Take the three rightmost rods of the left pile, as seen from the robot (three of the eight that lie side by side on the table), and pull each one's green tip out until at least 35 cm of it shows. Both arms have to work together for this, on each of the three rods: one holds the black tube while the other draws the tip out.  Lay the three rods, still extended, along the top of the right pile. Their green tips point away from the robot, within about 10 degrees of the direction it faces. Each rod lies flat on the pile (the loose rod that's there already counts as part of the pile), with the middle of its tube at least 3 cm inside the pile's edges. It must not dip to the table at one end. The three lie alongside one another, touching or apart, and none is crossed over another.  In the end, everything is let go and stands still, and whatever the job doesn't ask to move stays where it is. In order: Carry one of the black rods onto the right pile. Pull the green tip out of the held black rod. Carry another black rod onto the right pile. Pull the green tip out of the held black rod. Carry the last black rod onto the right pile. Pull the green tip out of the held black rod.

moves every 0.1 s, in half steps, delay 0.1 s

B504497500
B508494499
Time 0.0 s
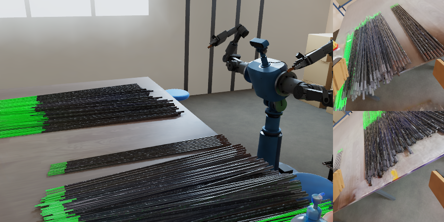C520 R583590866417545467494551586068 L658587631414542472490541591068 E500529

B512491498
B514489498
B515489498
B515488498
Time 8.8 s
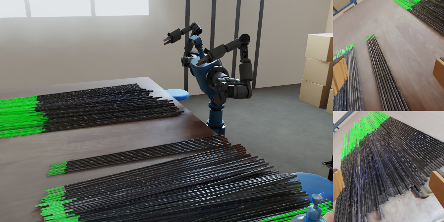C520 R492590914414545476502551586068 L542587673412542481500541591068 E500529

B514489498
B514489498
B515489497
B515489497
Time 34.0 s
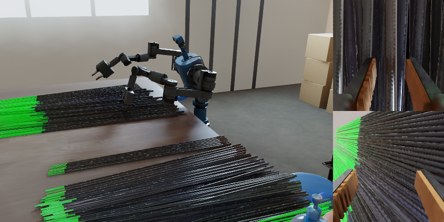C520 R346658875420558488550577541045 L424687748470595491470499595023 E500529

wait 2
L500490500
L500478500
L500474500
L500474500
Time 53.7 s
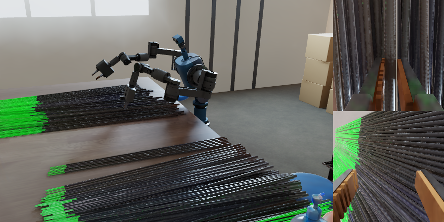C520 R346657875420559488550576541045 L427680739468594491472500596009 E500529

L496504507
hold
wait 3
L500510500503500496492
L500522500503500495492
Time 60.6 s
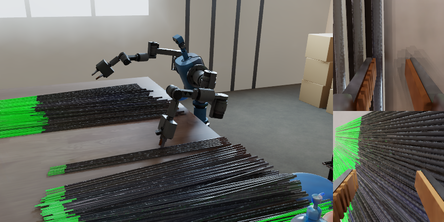C520 R346657875420559488550576541045 L492693625471595489465500594023 E500529

L496500511
L498500512
L498500512
L496500511
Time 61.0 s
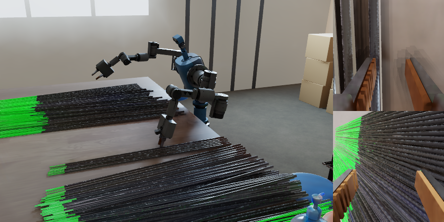C520 R346657875420559488550576541045 L491693628471595489465500594023 E500529

L499492504
L503484497
L504482489
L505484487
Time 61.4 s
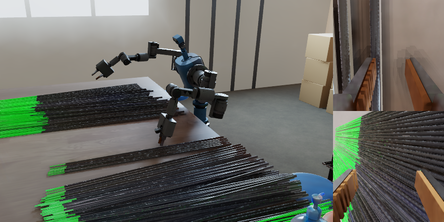C520 R346657875420559488550576541045 L491691628471595489465500594023 E500529

L505486487
L505486485
L502492490
L500500498
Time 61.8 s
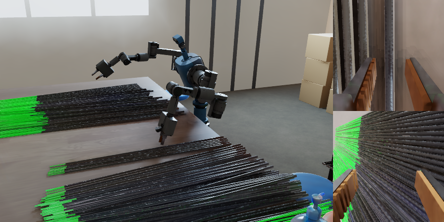C520 R346657875420559488550576541045 L492688625471595490465500594023 E500529

hold
hold
L500508502
L500518502
L500524502
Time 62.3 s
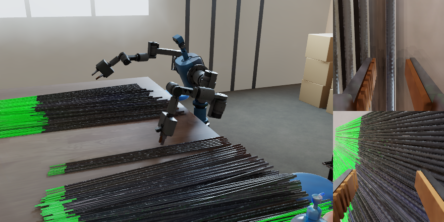C520 R346657875420559488550576541045 L492689625471595489465500594023 E500529

L502524500
L502512500
L500510500
L500514500
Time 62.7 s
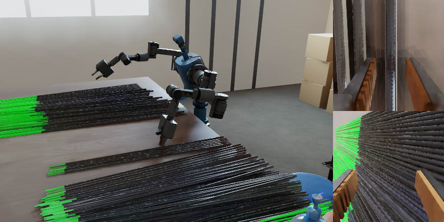C520 R346657875420559488550576541045 L492693625471595489465500594023 E500529

L502512500
L502508500
L500504500500500500478
L500500500500500500478
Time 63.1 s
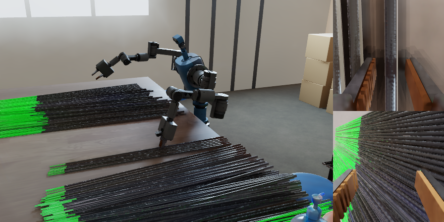C520 R346657875420559488550576541045 L492695625471595489465500594016 E500529

L500500500500500500492
L500500500500500500492
L500500500500500500492
L500490500
L500478498
L500474500
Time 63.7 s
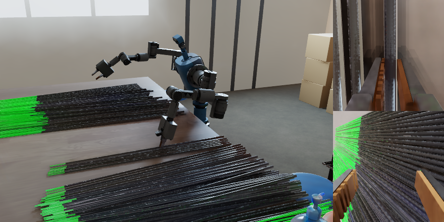C520 R346657875420559488550576541045 L492694625471595490465500594009 E500529

L500472500
L500474500
L500472500
L500484500
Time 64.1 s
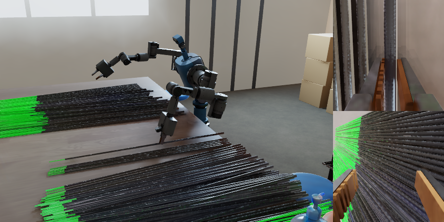C520 R346657875420559488550576541045 L492688626471595490465500594009 E500529

hold
hold
hold
L485494511502504502492
L444480551501518504492
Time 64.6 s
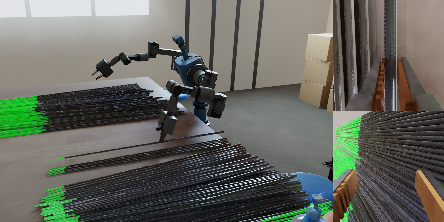C520 R346657875420559487550576541045 L491686626471595490466499594009 E500529

L400460603502536509492
L370442656504550511492
L367432700502562509492
L381426738501570506492
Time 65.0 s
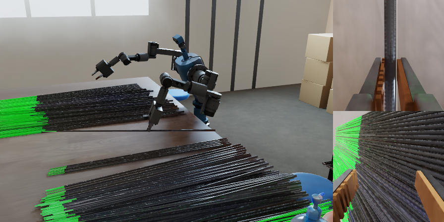C520 R346657874420559487550576541045 L470677652463593502494496600009 E500529

L413428762499574504492
L454440762496574501492
L494456746494572499492
L525470718491566494492
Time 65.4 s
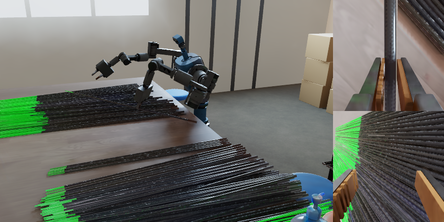C520 R346657874420559487550576541045 L454662706467592520547497588009 E500529

L541484674491552494492
L541494625491540494492
L528500569495524497492
L511502525498508500492
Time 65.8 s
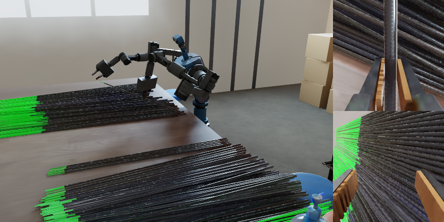C520 R346657875420559488550576541045 L461659740480595525575499566009 E500529

L501500504
hold
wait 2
R508502489
R530506463500498498500
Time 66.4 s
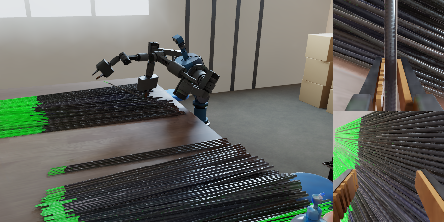C520 R346657875420559488550576541045 L462659742480595524577499564009 E500529

R559508435501498496500
R581506417
R594502413502498498500
R601500419
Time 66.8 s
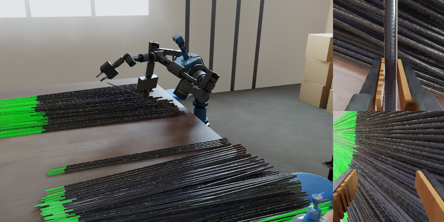C520 R360658861421561488551575541045 L462659742480595524577499564009 E500529

R594494432502500502500
R574490450499502506500
R545494473
R516498491
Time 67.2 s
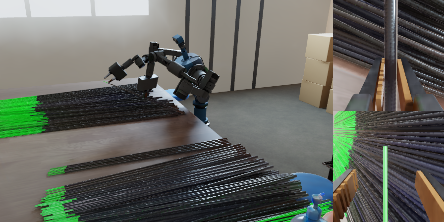C520 R379657848420559488550576541045 L462659742480595524577499564009 E500529

R503500496
hold
hold
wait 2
R494506499500500500468
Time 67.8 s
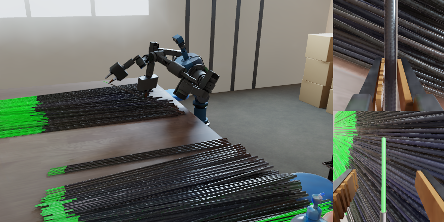C520 R379657848420559488550576541045 L462659742480595524577499564009 E500529

R487510495500500500468
R483512492500500500490
R483514492
R483514492
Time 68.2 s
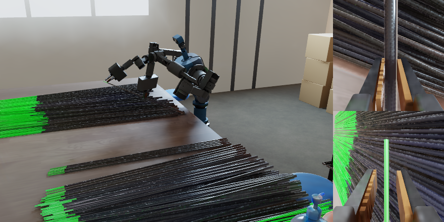C520 R376658847420559488550577540015 L462659742480595524577499564009 E500529

R481514492
R483514492
R485514493
R491508496500498500485
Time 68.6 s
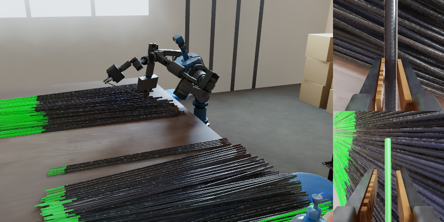C520 R373661845420559488550577540014 L462659742480595524577499564009 E500529

R498502498500498500485
hold
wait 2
R492502509 L508500491
R487502516 L513500484
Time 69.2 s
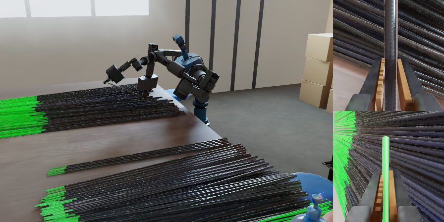C520 R372661845420558487549577541003 L462659741480595524576499564009 E500529

R484500519 L514500481
R483500521 L517500479
R483500521 L517502479
R481500521 L517500479
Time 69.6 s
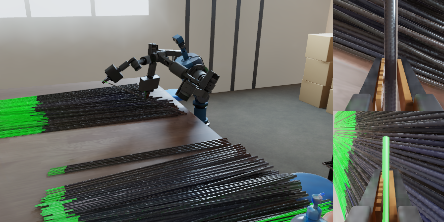C520 R369661848420558487549577541003 L466659737480595524576500564009 E500529

R481502521 L517500479
R483502521 L517500479
R483500521 L517500479
R483500521 L519500479
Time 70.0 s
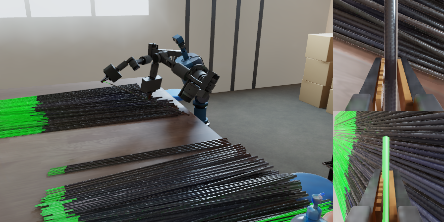C520 R365661853420558487549577541003 L469659733480595524576500564009 E500529

R483502521 L519500479
R481502521 L517500479
R481500521 L516500481
R483500521 L516500481
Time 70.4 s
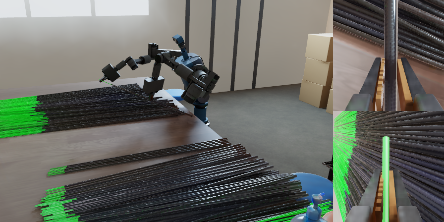C520 R361661857420558487549577541003 L473659728480595524576500565009 E500529

R483500521 L517500479
R483500521 L517500479
R483500521 L517500479
R483502521 L517500479
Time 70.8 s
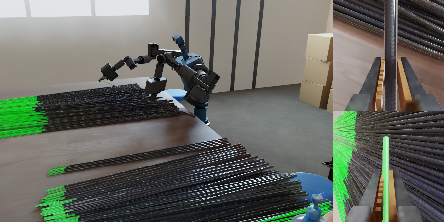C520 R358662861420559487549577541003 L477659724480595524576500564009 E500529

R481502521 L517500479
R481500521 L517500479
R483500521 L516502481
R483502521 L516502481
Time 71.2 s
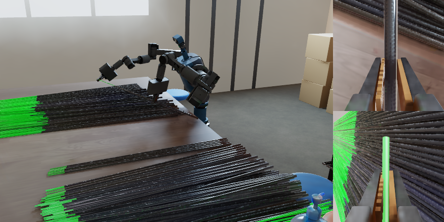C520 R354662866420559487549576541003 L480659720480595524576500564009 E500529

R484502519 L517500479
R484500517 L516500481
R489500512 L511500488
R492500511 L508500489
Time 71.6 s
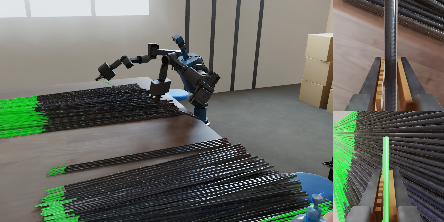C520 R350662870420559487549576541003 L484659716480595524576500564009 E500529

R489500512 L511500488
R489502514 L511500486
R494502507 L506500491
R495500505 L506500493
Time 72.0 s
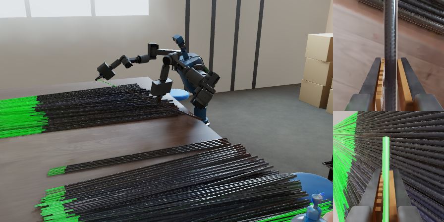C520 R349662872420559487549576541003 L486659713480595524576500564009 E500529

R492500509 L508500491
R492500511 L508500491
R492500509 L508500491
R495492505500500500540 L506492493
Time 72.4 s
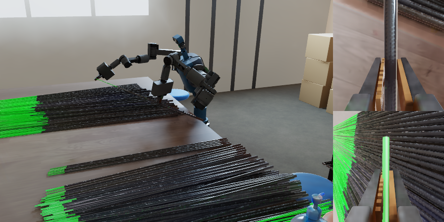C520 R347662874420559487549576541003 L487659712480595524576500564009 E500529

R495486505500502500540 L505484495
R497478504500502500522 L503478496
R500474498 L500476498
R500486498 L500486500
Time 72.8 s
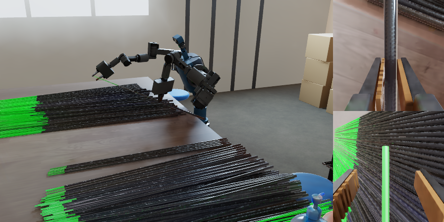C520 R346658876420559488550577541045 L488655711480595524577500564009 E500529

hold
hold
hold
L496502499500498498492
L486502497498492498492
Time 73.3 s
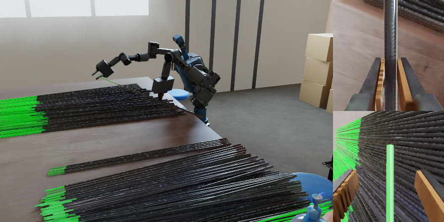C520 R346657875420558488550577541045 L488654711480595524577500564009 E500529

L474504497498484498492
L462506498497476495492
L449510498497470495492
L439514499495466497492
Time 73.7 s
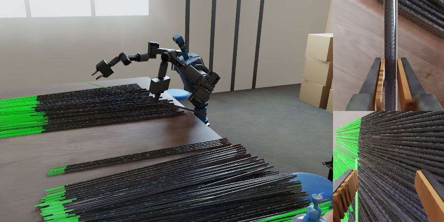C520 R346657875420558488550577541045 L481655710479596520566499575009 E500529

L430516502495462497492
L423522508495460497492
L419526514495458497492
L418530520496458499492
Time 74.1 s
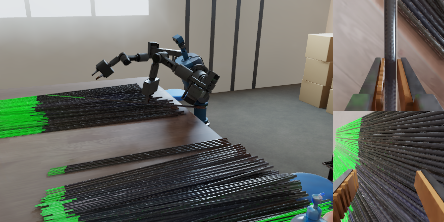C520 R346657875420558488550577541045 L466659711477597510539500592009 E500529

L417536525496458501492
L420540532497458504492
L426540540499462506492
L429542546497466505492
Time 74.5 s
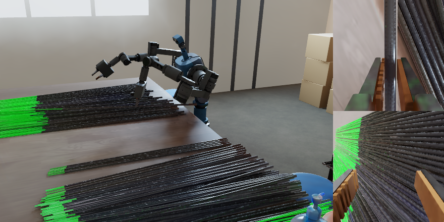C520 R346657875420558488550577541045 L448667716474597500507502600009 E500529

L434542550499466506492
L445542550500470508492
L453538547500474508492
L462534545501480506492
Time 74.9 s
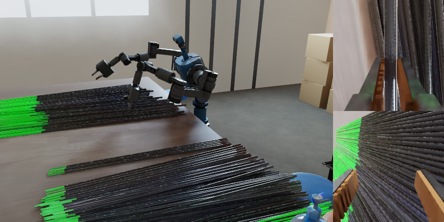C520 R346657875420558488550577541045 L435676726470595492481502598009 E500529

L471528539503484505492
L480520528503488505492
L488510516500494502492
L496504507
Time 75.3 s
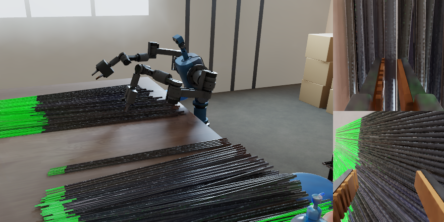C520 R346657875420558488550577541045 L429681733468594490470500595009 E500529

hold
hold
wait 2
L500510500502500498492
L500522500503500495492
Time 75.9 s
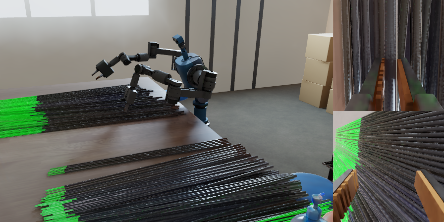C520 R346657875420558488550577541045 L429681733468594490469500595009 E500529

L500526500
L500524502
L500514500
L500510500
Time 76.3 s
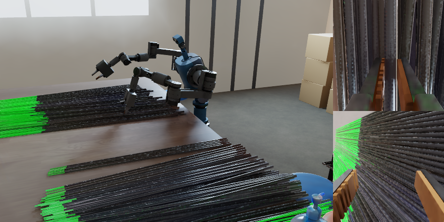C520 R346657875420558488550577541045 L429686733471595491469499595009 E500529

L500512500
L500510500
L500508500
L500504500500500500514
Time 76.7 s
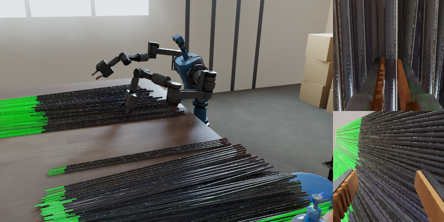C520 R346657875420558488550577541045 L429688733471595491469499595009 E500529

L500502500500500500514
hold
hold
hold
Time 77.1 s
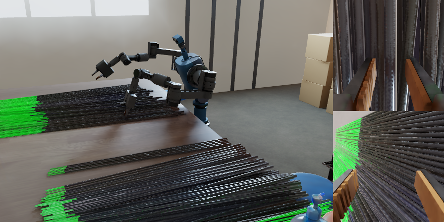C520 R346657875420558488550577541045 L429689733471595491469499595023 E500529

hold
L500488500
L500476500
L498472500
L498474500
L500474500
